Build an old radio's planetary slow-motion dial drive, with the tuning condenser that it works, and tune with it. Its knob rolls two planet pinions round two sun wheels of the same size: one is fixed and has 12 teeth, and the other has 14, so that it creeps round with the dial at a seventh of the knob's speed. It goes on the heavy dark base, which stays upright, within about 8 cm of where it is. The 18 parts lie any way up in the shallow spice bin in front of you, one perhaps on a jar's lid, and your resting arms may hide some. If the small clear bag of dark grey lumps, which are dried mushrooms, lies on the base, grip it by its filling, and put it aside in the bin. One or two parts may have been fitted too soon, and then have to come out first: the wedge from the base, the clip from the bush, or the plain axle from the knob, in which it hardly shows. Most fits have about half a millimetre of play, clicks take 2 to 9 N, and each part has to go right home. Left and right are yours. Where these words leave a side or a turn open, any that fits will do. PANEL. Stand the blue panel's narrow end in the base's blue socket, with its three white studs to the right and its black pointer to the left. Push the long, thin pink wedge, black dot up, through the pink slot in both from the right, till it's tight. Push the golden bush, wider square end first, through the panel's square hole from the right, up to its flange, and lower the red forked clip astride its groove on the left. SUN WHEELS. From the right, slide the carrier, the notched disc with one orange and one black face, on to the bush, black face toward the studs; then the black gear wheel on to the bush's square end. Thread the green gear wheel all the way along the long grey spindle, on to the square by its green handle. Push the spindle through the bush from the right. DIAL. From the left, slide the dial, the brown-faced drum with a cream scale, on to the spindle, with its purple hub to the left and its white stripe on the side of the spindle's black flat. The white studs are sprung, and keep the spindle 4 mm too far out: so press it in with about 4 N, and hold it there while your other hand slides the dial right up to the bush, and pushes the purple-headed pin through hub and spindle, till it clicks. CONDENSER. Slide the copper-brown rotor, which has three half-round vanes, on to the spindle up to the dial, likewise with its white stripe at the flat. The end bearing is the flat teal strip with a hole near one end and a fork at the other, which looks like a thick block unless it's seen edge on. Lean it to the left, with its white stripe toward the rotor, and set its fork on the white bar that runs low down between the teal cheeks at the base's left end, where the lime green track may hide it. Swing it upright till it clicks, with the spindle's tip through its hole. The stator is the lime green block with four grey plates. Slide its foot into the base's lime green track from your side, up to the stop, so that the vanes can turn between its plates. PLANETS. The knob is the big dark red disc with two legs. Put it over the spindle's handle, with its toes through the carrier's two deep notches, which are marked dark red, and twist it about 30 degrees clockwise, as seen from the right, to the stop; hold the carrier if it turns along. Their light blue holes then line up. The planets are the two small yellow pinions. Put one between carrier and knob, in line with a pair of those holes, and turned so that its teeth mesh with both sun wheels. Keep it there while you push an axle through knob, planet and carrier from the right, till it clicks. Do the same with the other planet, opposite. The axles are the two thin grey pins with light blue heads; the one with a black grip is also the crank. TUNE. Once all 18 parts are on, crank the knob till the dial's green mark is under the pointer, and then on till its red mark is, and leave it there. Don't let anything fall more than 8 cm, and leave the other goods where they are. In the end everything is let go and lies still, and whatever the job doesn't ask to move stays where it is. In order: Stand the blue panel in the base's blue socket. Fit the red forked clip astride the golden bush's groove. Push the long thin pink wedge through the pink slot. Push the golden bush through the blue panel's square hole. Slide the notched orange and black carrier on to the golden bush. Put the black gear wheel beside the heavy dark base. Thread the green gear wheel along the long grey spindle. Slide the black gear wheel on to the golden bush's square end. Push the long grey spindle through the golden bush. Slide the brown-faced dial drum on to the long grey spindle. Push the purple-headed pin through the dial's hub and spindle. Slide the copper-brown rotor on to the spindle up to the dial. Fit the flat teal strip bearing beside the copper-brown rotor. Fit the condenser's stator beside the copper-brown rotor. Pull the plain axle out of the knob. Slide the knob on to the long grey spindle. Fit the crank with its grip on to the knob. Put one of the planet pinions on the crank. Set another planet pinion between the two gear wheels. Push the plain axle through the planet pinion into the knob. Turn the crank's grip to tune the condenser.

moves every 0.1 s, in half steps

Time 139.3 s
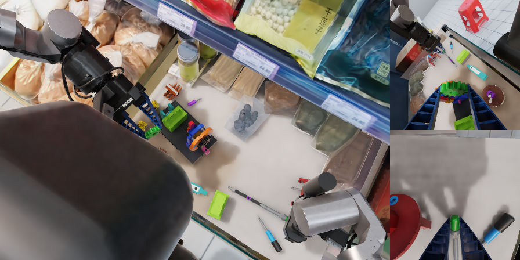C570 R564722265502600499451500413014e571621208 L476671311567549444428561468043e379595333

L511494463541546460490e501532502
L510494462541546460490e501532502
L511494463538546457490
L512492465538546457490
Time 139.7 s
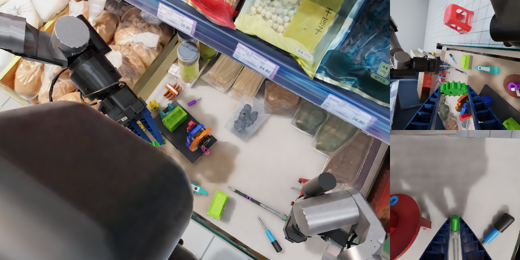C570 R564722265502600499451500413014e571621208 L478670303560548436448584514043e380601334

L510494469538544457490
L510492469537544455490
L509494470536542454490
L509492470537542451490
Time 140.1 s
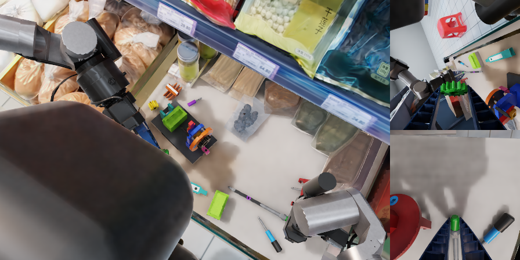C570 R564722265502600499451500413014e571621208 L480669297555547431490586551042e382606335

L508492473537542451490
L508492476537542451490e504536495
L509494477537540451490e503538493
L509492477536538449490
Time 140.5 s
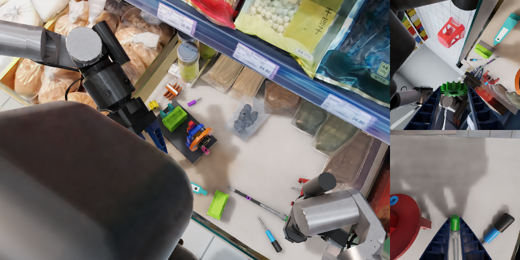C570 R564722265502600499451500413014e571621208 L481668292550548428539562568042e383612334

L506494481536538449490
L506494484536538449490
L507494486534538448490
L508496487536538446490
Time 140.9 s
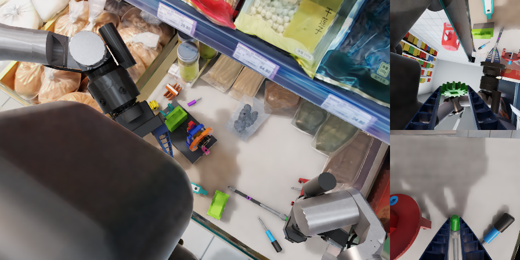C570 R564722265502600499451500413014e571621208 L483667288548548427576520562042e385617333

L509498492537534448490
L507496493536534446490
L507496493536536446490e501534487
L507498495537534448490e503536486
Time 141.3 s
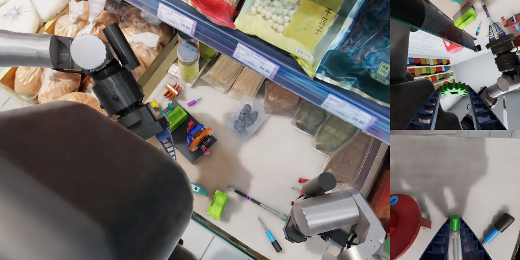C570 R564722265502600499451500413014e571621208 L484667287548550428588470538042e386622332

L509498499539532447490
L508498502539532447490
L508500504539532447490
L507500507540532449490
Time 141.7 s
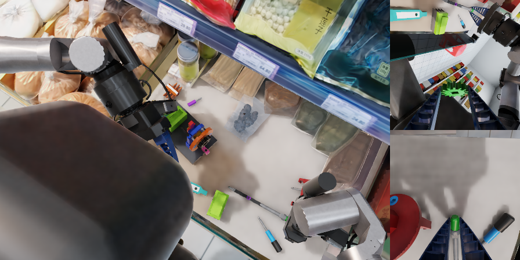C570 R564722265502600499451500413014e571621208 L486667288551551431572430501042e386627330

L507502510541532450490
L509502513543530449490
L508504516543530449490e498528482
L508504519544530451490e496530481
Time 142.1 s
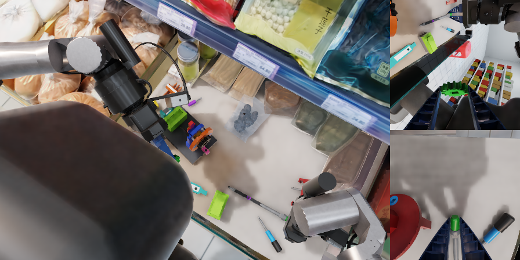C570 R564722265502600499451500413014e571621208 L488667291555553435536415461042e386630328

L507504524544528451490
L505506525547530451490
R499492498 L503508529549530455490
R499484498 L503508532550528456490
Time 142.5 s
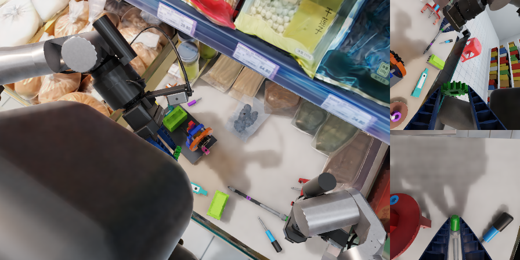C570 R564721264502600499451500413014e572620208 L489669297560555442493431428042e385633325

R489462502497500502490 L501510538553526457490
R480442509 L501510540554526458490
R464426529497500507490 L500512543555526460490
R449420539493502512490 L499512544555526460490e485518474
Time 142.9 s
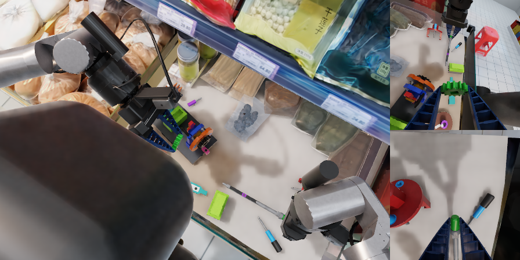C570 R558709266498600494450494414014e573617210 L489671306567557452459474413042e382635322

R444416550493502512490 L504512538550524463490e491526472
R442416549493500512490 L511512531547522466490
R443416548495500511490 L518508512526510482490
R444416550495502511490 L518504495505500497490
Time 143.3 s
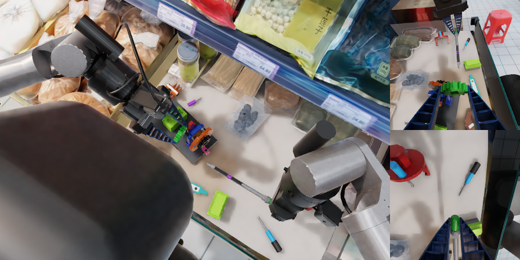C570 R546692274489599487449483416014e574615221 L491673310572556458447505415042e381639318

R445418547495502511490 L513498491
R447422546495502511490 L503498498
R462442533496500508490
R478462525e499468534 Le504512492
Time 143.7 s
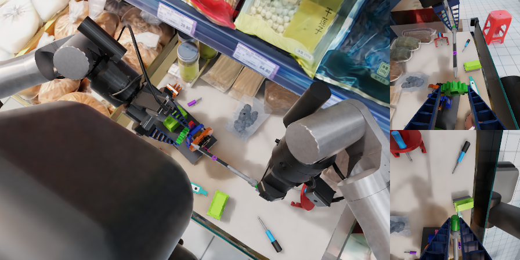C570 R536678281482597484450477417014e573614232 L492673309572556458447505416042e382639318

R491482511e504472517 Le504512492
R503494505
hold
hold
hold
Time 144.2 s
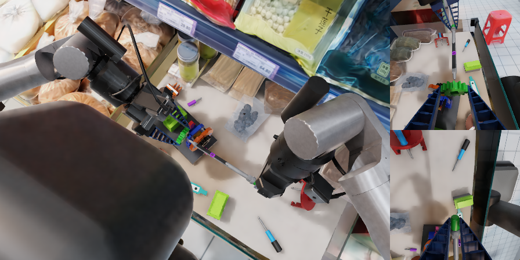C570 R535677282482597484450477417014e573611233 L492673309572556458447505416042e382640318

L505502494
L512500489497498502490
L517500486
L521500485
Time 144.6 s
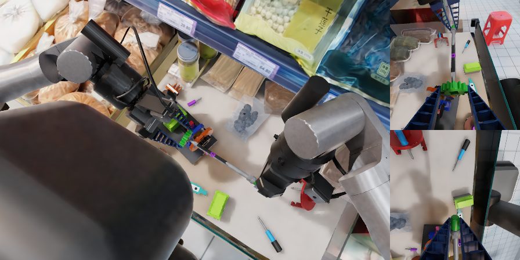C570 R536677282482597484450477417014e573611233 L495673308572556458448503415042e384642318

L525500483
L526500485
L524500486
L521502485
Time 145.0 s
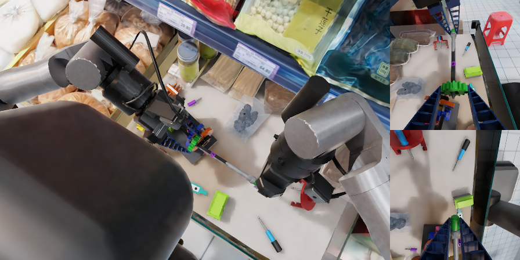C570 R536677282482597484450477417014e573611233 L499673305572556458448503415042e388643319

L525502483
L528500481
L537500477
L546502471
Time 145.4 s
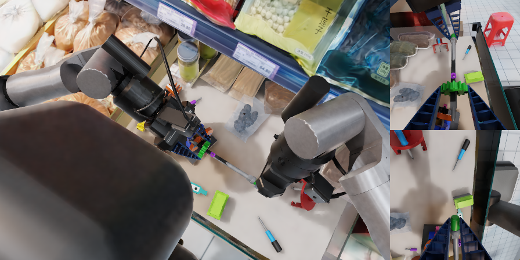C570 R536677282482597484450477417014e573611233 L506674301572556458448503415042e394646319

L551504468
L551504468
L551502468
L551502468
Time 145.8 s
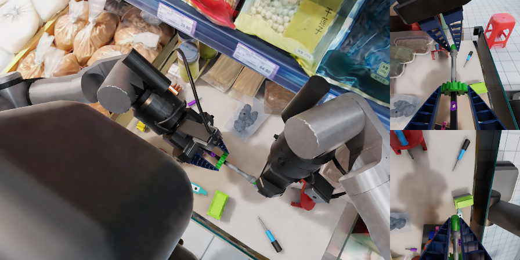C570 R536677282482597484450477417014e573611233 L517675294572556458448503415042e404649319

L551502468
L550504466
L541502472
L535502476
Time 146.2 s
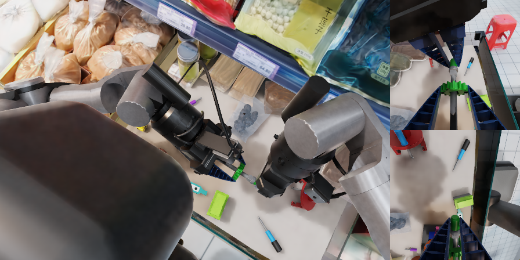C570 R536677282482597484450477417014e573611233 L526676288572556458448503415042e413651318

L519502489
L507500495
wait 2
L503500498
L507500495499500503490
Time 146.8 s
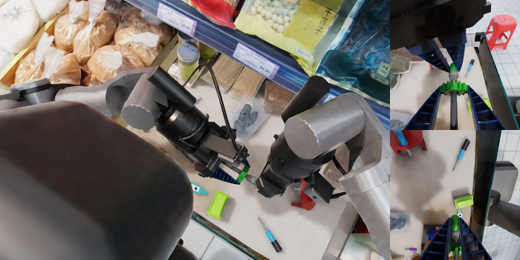C570 R536677282482597484450477417014e573611233 L527676287572556458447504415042e415652317

L507500495
L508498497
L507500495
L507502495
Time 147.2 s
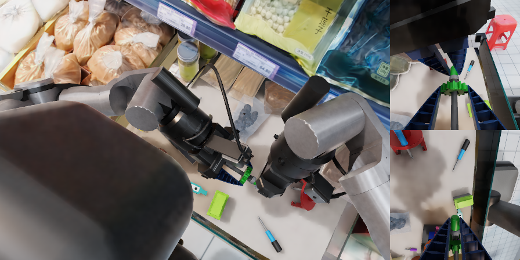C570 R536677282482597484450477417014e573611233 L529676286571556458448503415042e417652318

L507502495
L505500497
hold
hold
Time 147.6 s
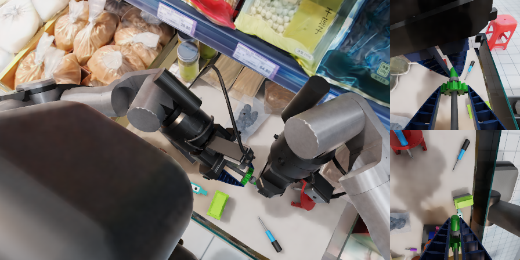C570 R536677282482597484450477417014e573611233 L530676286571556458448503415042e418652317

hold
L503500498
L507502495
L508502494
L508500494
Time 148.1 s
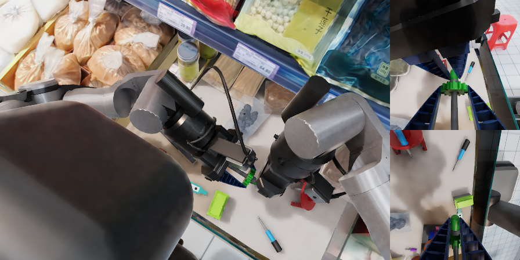C570 R536677282482597484450477417014e573611233 L531676285571556458447503415042e419652317

L505500497
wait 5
L500500500
L500500500498500501514
Re503486501 L500500500498500501508
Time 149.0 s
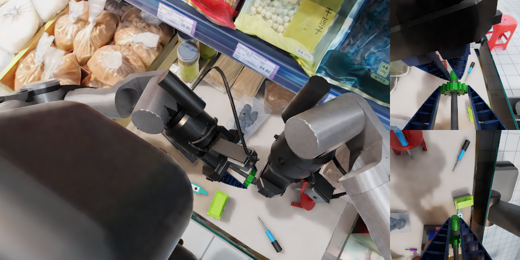C570 R535677283482597484450477417014e573610233 L532676285571557458447502415047e420652317

Re503486501 L498500501500500500506
R505500497
hold
hold
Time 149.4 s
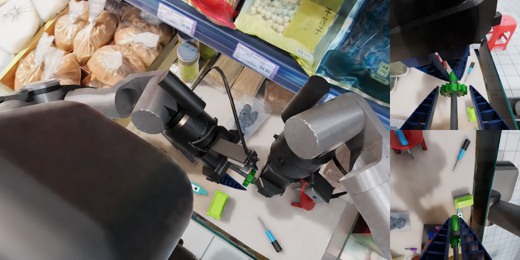C570 R535677282482597484450477417014e573609233 L531676285571556458447502415051e420652317

L492494506
L485488510
R503512498502506496490 L472476519
R508524494504510492490e508484483 L458466526
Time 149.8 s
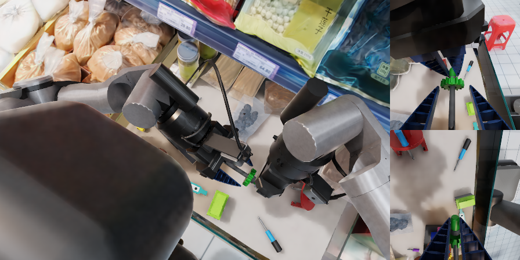C570 R536679283483598486447479418014e574609232 L527672287571557457447502415051e416651319

R516554482512518482490e510490462 L457474536485478513500
R526574478518524473490 L461488539470458523500
R519582468515524475490 L467498537465450526472
R516580470515524475490 L472502536463448530472
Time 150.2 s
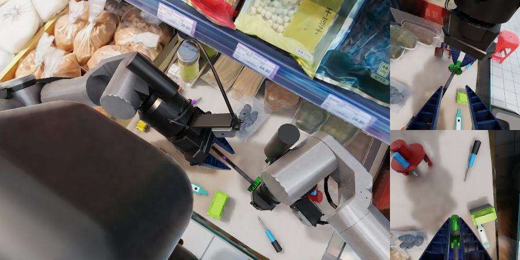C570 R541693280501600501430502428014e575610225 L519670295572561466478474406032e410651318

R502554482508512487490 L474504537463448530484
R489528491 L474502537464446529500
R494510502 L473502535463446530500
R497504499 L475502534461448529500
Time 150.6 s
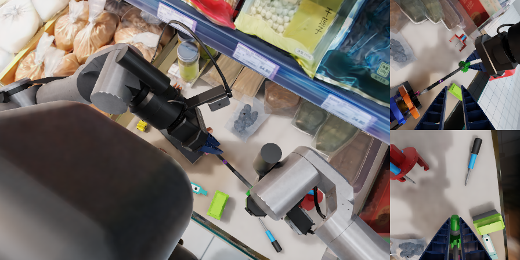C570 R541698278505600503428505430014e574613223 L514671302569568475519450416023e409652317

L475502534463448528500
L475502534463446530500
L475502534463446530500
L476500536464448529500
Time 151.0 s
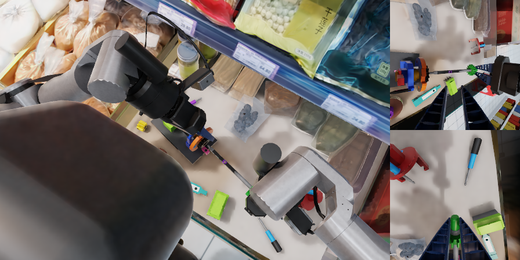C570 R541698278504600503428505430014e574613223 L507673310559578481565439455023e411652318

L476502536461448529500
L478500535461446529500e501474530
L475502534463446530500e494466538
L472504536464448532500
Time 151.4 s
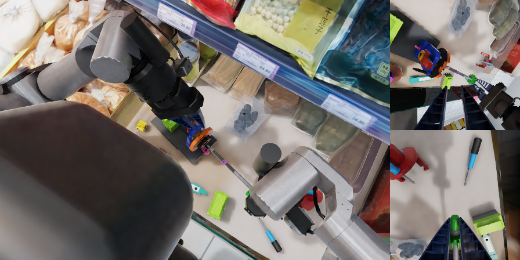C570 R541698278504600503428505430014e574613223 L501674316548585479587451504023e412647322

L473502535463448530500
L476500536461448529500e495470528
L476502533460446530500e488464532
L472504536464446532500
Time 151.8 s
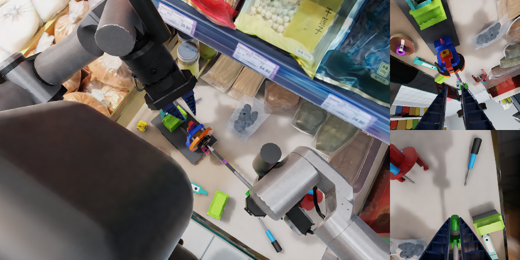C570 R541698278504600503428505430014e574613223 L496674323540587471585476546023e412643327

L483522521468456527500
L495538511471462522500
L504538495483478511500e488486511
L509532489497496502500e481480515
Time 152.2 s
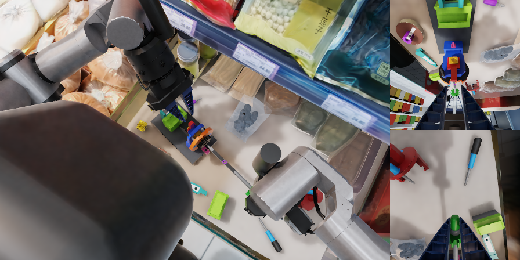C570 R541698278504600503428505430014e574613223 L495681325536586464571499570023e411641328

L502518496
L501504497
hold
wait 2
L505508497
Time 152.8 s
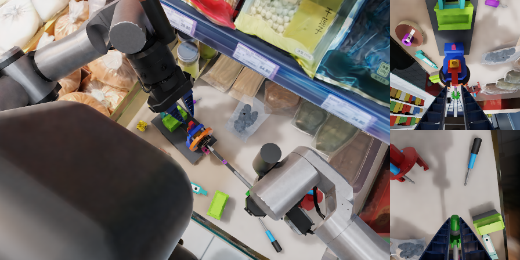C570 R541698278504600503428505430014e574613223 L495683324535587465572500570023e410640329

L507516493
L508522490
L509522492e498494504
L507520493e497490507
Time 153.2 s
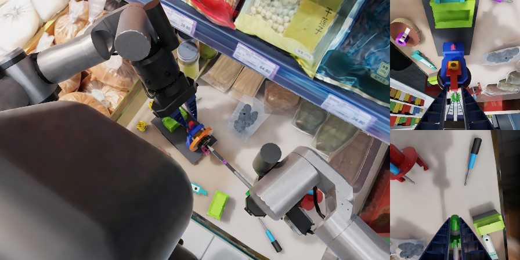C570 R541698278504600503428505430014e574613223 L497687322535587464572499570023e411641328

L502516496
L502508496498500501478
L502504499498498501478
L502500499500500500490
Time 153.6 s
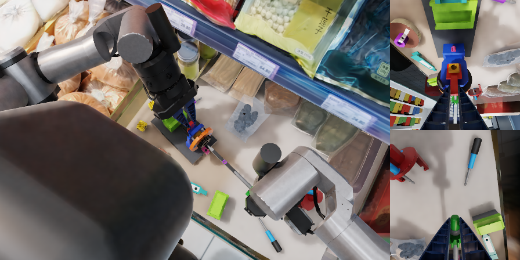C570 R541698278504600503428505430014e574613223 L497688322535587464572500570011e411640329

L502500499500500500490
L502500499500500500490
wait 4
R496500505 L501502497
R492502510 L501504497
R496500508 L501504497
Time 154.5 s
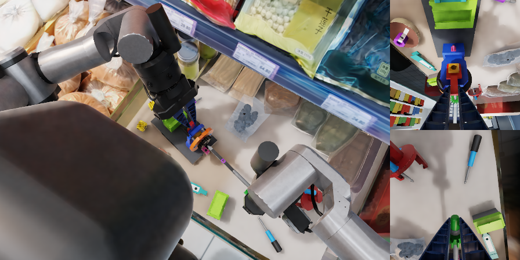C570 R540699279504600502428505431014e574614224 L497688322535587464572500570012e411640328

R495498506501500502490 L501504497
R494498509 L501504497
R492498510 L501504497
R492498510 L501504497e496492505
